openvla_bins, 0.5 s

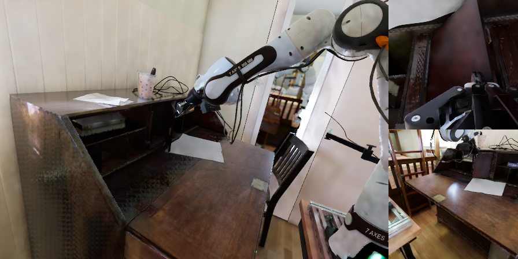R -79 -75 904, -64 53 55, -55 18 -82, 1. Camera 434, 16 -93 -33

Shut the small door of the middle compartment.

98 127 131 134 116 133 0
